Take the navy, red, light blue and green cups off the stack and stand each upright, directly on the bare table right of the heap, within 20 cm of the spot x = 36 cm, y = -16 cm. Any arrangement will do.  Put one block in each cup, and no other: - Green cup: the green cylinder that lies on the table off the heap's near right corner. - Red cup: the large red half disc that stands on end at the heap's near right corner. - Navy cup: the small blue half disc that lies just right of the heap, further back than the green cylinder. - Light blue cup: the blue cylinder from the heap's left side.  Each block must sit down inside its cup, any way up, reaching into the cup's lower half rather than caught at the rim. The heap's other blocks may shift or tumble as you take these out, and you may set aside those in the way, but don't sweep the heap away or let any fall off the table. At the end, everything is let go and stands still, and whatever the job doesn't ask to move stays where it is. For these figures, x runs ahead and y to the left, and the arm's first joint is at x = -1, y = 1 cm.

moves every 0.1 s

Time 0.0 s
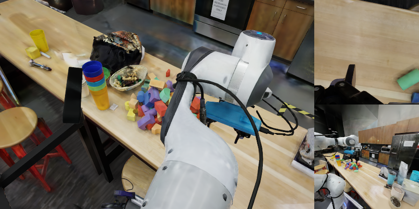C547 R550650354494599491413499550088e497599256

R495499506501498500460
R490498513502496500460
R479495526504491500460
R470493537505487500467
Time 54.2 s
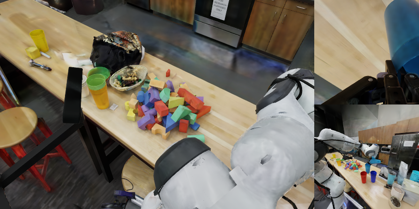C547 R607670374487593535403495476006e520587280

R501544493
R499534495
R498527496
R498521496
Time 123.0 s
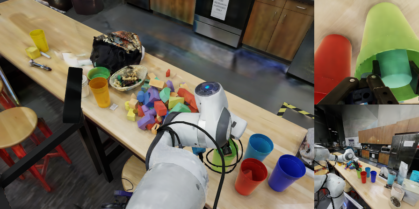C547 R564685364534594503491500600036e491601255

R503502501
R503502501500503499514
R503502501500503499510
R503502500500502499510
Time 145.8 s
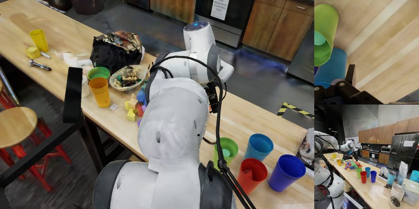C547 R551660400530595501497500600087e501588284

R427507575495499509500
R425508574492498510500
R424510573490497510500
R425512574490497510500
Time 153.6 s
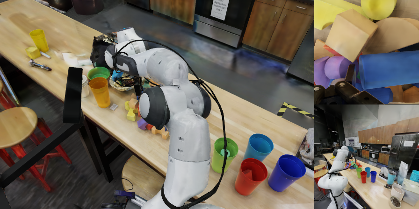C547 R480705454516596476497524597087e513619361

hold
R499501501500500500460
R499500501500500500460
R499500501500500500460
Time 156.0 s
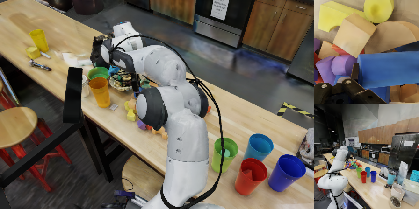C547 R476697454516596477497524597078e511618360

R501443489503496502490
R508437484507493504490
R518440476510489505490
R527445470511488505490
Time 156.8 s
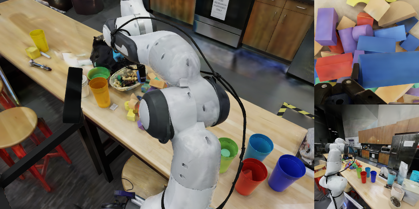C547 R483667448506600495481506598078e516597337

R535498473502482500490
R541498473501477501490
R559499470501471502490
R573501467502466502490
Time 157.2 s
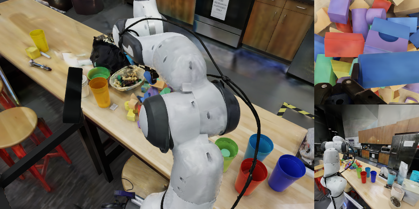C547 R495665443503600498459503591078e517592327

R584503464503463502490
R589505461503461502490
R588506459503460502490
R586506459503460502490
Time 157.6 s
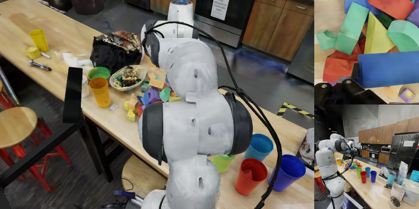C547 R522664436497600501427498568078e517588316

R581508461503461502490
R576509464502462502490
R564513468502465502490
R554517472501468502490
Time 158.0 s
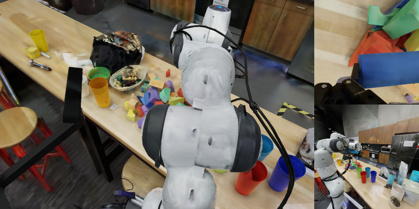C547 R546665428493600502407493536078e519587311

R540519477501473502490
R531520480501476501490
R526523483501483501490
R525525485500488500490
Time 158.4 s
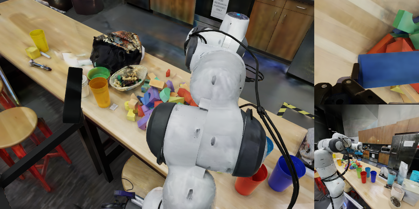C547 R557669423491600501402491516078e521587310

R530535483500493500490
R535545481500495500490
R537557480499497500490
R535566479499497500490
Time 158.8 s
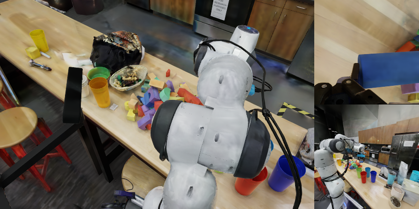C547 R567680420491600502401491514078e523587311

R527566482499497500490
R519563485499497500490
R512556488499497500490
R507552490499496499490
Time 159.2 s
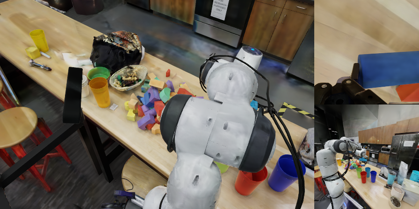C547 R573697417490600502401490514078e527589316

R504546492499496499490
R503542492499496499490
R502534492499496499490
R501527493499496499490
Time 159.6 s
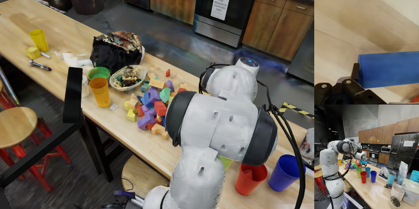C547 R573708417490599502402490514078e530590320

R501522493499496499490
R501519493499496499490
R501515493499496499490
R500512492499496499490
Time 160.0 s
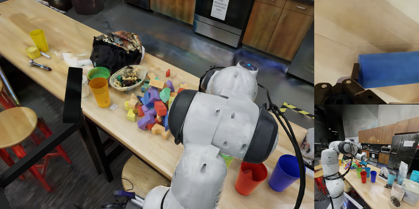C547 R573712417490599502402490514078e531591321

R500509492499496499490
R500508492499496499490
R500507493499496499490
R500507493499496499490
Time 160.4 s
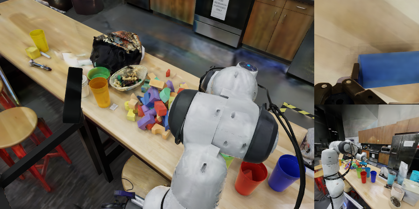C547 R573712416490599502401490514078e531591321

R501506493499497499514
R501504495499497499510
R502502496499498499510
R502500498500499499506
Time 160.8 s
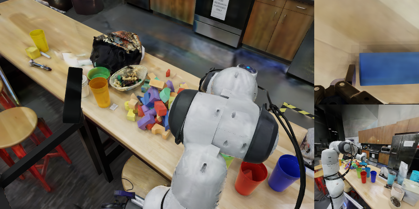C547 R573714415490600501401490511088e531591321

hold
hold
hold
hold
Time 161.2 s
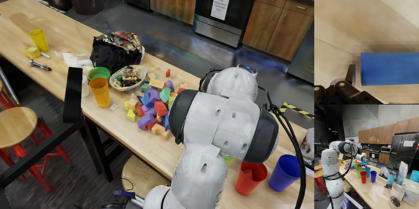C547 R574714415491600501401491511087e531591321

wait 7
R499490500
R499481500
R500472499
R500466498
R501470498497503502472
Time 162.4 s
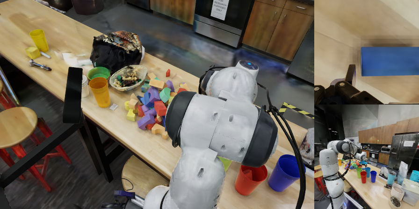C547 R574708415492600502401492511087e529590319

R502476499496506504472
R504482500493512508474
R506486501491518511492
R509487503488524514500
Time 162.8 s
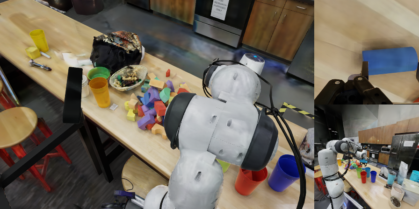C547 R575701412487599496403489522060e530590318

R511488507486528518500
R512490510485531520500
R514492513485533521500
R514496514486532521500
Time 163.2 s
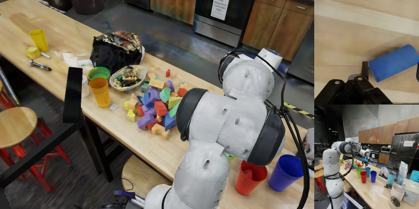C547 R579697410470595488417480552060e536593323

R514497514486531520500
R511499513487527519500
R509498513488525517500
R508499513488525517500
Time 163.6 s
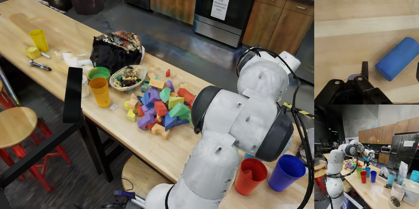C547 R583697409452587487438477575060e545598329

R508499513487527518500
R510500512486529519500
R512501511485531520500
R513504511486531520500
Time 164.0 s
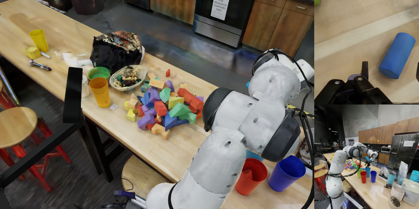C547 R585696409436576492467482593060e552603332

R513505511486530520500
R512506511487527518500
R510505511488524517500
R508503512490520514500
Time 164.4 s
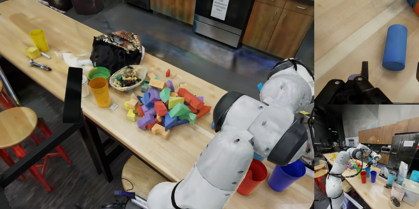C547 R589699409424565502496492600060e559608333

R506502512492517512500
R505500511494513510500
R503499511495510509500
R502498510497507507500
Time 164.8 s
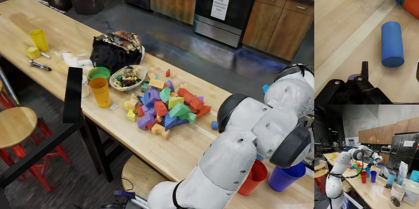C547 R591700409421560508509498600060e562610333

R501498511498504505500
R501498511499503504500
R500498511499502504500
R500498511500502504500
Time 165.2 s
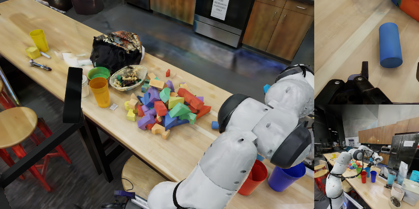C547 R591699410420559509511500599060e562610333

R501500509500501503500
R501501506
R500502503
R500501502
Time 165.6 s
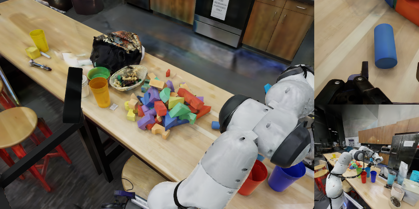C547 R591700412418557510512500599060e564613335

hold
R499498499
R499498499
R499498498
R499498498
R499498499
R499498499
R499498499
R499498499
R499499499
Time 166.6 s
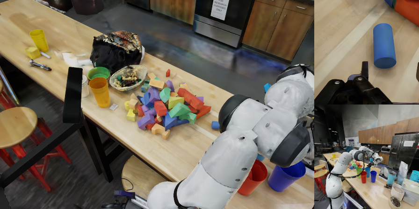C547 R591700412419557510512500599060e564613335

R499499499
R499500499
R498500498
R498501498
R498501498
hold
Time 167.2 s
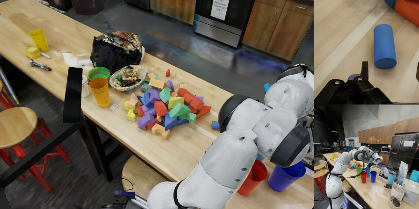C547 R591699412418557509512500599060e563613335

hold
hold
hold
hold
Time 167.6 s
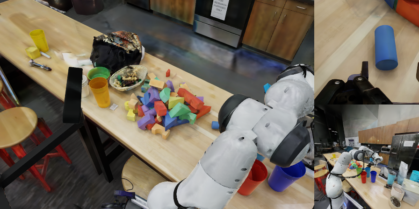C547 R590699412418557509512500599060e563612335

hold
R502501501
R496506502
R490512503
R483518504
R477522506500501500500
R480517505
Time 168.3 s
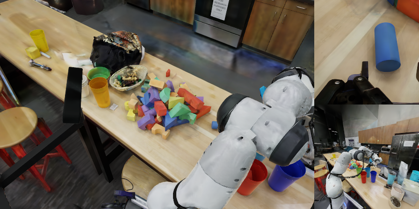C547 R587704412418557510513502599060e562612336

R481515504
R484513503
R488509503
R488509503
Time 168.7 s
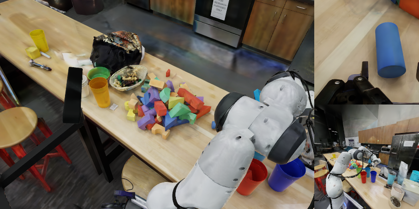C547 R583708413418557510514503599060e561611336

R489509504503498499500
R489509504503498499500
R491507504
R492506504
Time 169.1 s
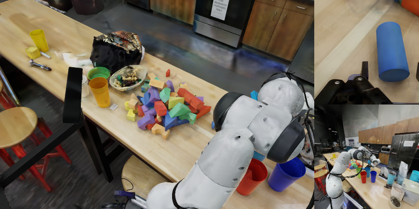C547 R580711413418557510513502599060e560611336

R492506503
R494504503
R493505503
R492505504
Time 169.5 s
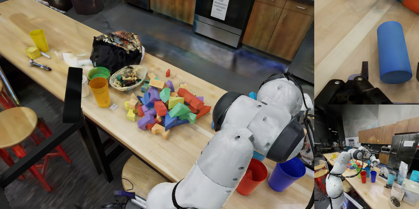C547 R579712413418557510513502599060e560611337

R493504504
R495503504
R496501504
R498500503
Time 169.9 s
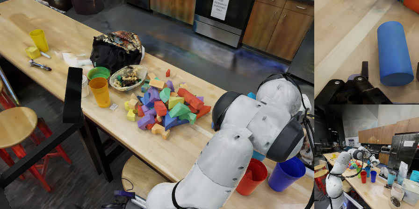C547 R578713413418557510513502599060e560611337

R498500503
R498500503
R498501503501499500460
R498501502501500500460
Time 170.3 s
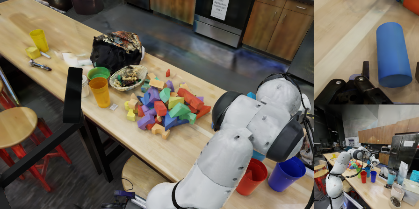C547 R578713414419557510513501599049e559611337

R499501501500500500460
R500501500500500500460
R500500500500500500464
R500500500500500500464
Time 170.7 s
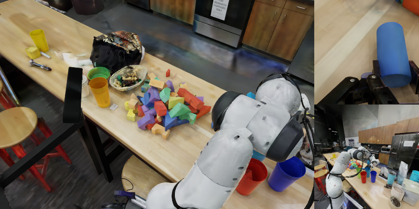C547 R577713414419557510513500599036e559610337

R500500500500500500464
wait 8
R500491500
R500482500
R500475500
R499470499499500499490
R499465498498500493490
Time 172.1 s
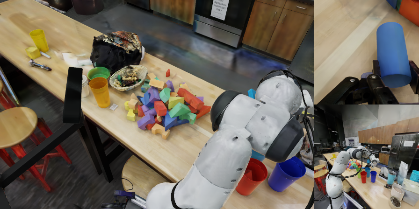C547 R578708415420558511512498599036e557608335

R499462497496501488490
R499452495494501479490
R501444492492500472490
R501434491491500465490
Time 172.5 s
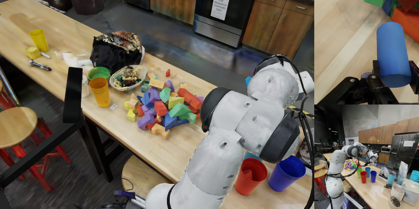C547 R578694416432573510512498599036e547599329

R501427490491501461490
R502429489492502462490
R503434489493502464490
R507450486494502469490
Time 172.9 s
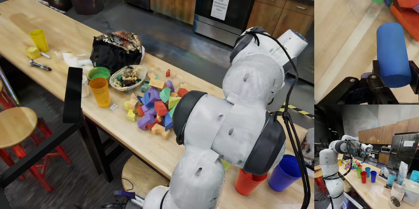C547 R577671415464593506511498599036e531589316

R510463485494502472490
R513477485494502478490
R513485486495502481490
R515487483495502483490
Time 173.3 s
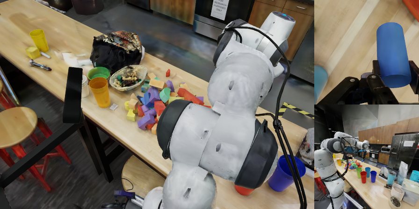C547 R579662411486599503510498599036e524587308

R516486479495503483490
R521485464495503479490
R525484452495503475490
R529488435495502471490
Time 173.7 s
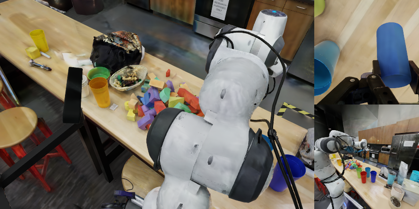C547 R585659403505600499511500599036e519586300

R531492424495502468490
R530497422497502475490
R527502425498502483490
R524503436499502490490
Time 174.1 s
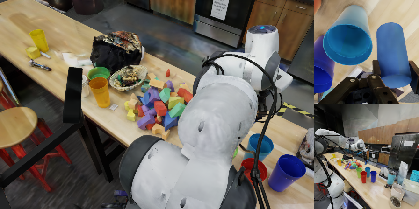C547 R593659382526596497512500599036e508587286

R525504446499501494490
R522502460499501496490
R520500469499500496490
R516497481498500496490
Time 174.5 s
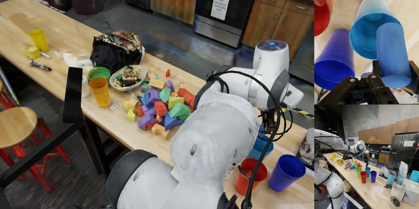C547 R597662371528596498513499599036e504588279

R513494488498500496490
R511492492498500496490
R511492494498500496490
R511491494498500496490
